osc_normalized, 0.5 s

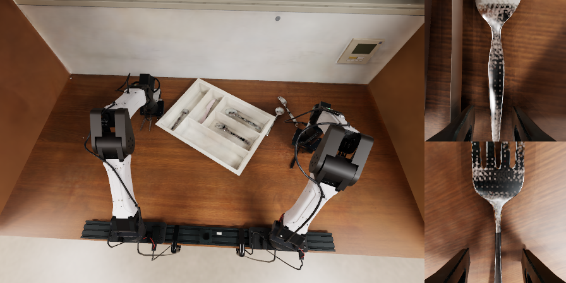R 366 -381 13, -1 1 -100, -46 -89 0, 40. L 515 271 14, 28 3 -96, 6 -100 -1, 30. Camera -29 -22 819, 45 2 -89, 5 -100 0

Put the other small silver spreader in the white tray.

[0.004, 0.001, 0.004, -0.002, -0.004, -0.002, 1.00, -0.003, 0.010, 0.003, 0.017, -0.010, 0.009, 1.00]
